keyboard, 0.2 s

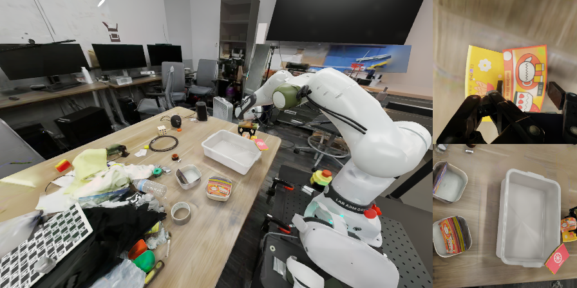R 267 649 991, 4 100 -1, -95 4 30, 63. Camera 657, 2 59 81, 100 -3 0

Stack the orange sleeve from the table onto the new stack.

> r1 x17
